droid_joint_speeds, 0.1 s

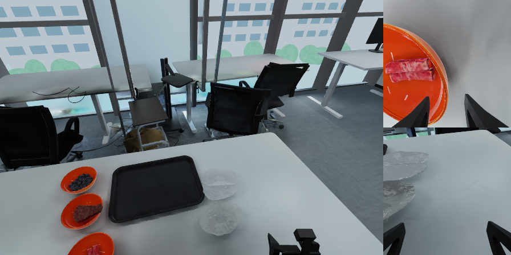R joints 31 -3 -2 126 -5 -27 0, 441 -235 138, 92 1 -38, 0 -100 -3, 89. L joints -35 53 2 -126 -40 40 59, 341 378 73, 32 8 -94, -92 -22 -33, 37. Torso joints -243. Base. Camera 154 58 774, 81 0 -58, 0 -100 0

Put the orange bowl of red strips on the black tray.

[0.00, 0.00, 0.00, 0.00, 0.00, 0.00, 0.00, 0.01, 0.13, -0.14, -0.15, 0.15, -0.01, -0.07, 0.00, 0.60, 0.000, 0.000, 0.000, 0.00]
